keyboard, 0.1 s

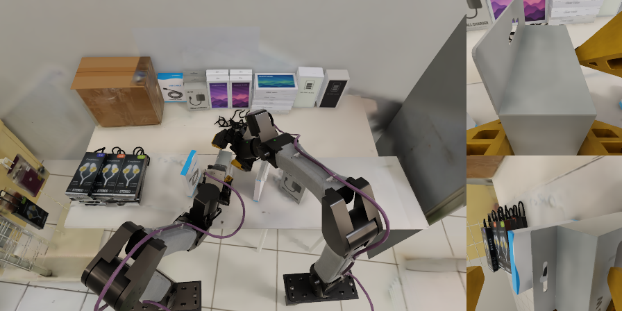R -32 718 471, -70 65 30, 61 76 -22, 88. L -47 783 417, 24 34 91, 97 -2 -24, 36. Camera 895, -1 84 54, 100 1 0

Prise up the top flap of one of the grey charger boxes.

R> x40 L> f1 s1 x8
